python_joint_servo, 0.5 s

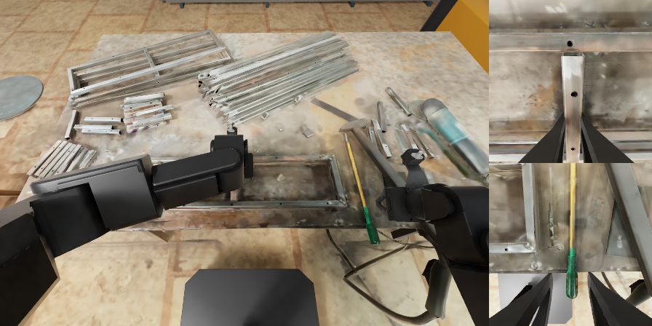R joints 16 27 -2 -120 -25 -11 82, 390 -310 111, 35 1 -94, 1 -100 0, 37. L joints 39 -16 -78 92 51 72 -75, 483 53 51, 9 0 -100, 1 -100 0, 15. Torso joints 0. Base. Camera 219 24 592, 50 0 -87, 0 -100 0
right.servo_j([0.271, 0.472, -0.028, -2.090, -0.436, -0.194, 1.423])
right.gripper.move(0.037)
left.servo_j([0.676, -0.279, -1.358, 1.603, 0.893, 1.255, -1.302])
left.gripper.move(0.015)
torso.move(0.000)
base.move(0.000, 0.000, 0.000)

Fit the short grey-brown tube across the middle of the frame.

right.gripper.move(0.038)
left.servo_j([0.710, -0.279, -1.383, 1.575, 1.005, 1.247, -1.278])
left.gripper.move(0.000)
